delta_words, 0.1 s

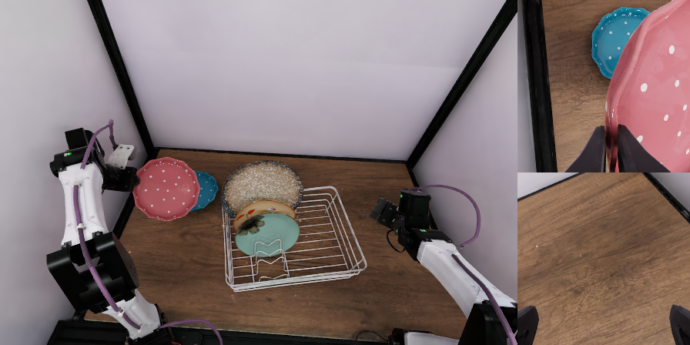R 437 706 475, 27 63 73, 88 14 -45, 88. L -349 613 513, 16 82 55, 98 -7 -18, 7. Camera 859, 2 74 67, 100 -2 0

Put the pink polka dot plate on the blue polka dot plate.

R tipaway 0 L right 21 down 29 away 13 tipnear 6 ccw 2 tipright 14 close 7
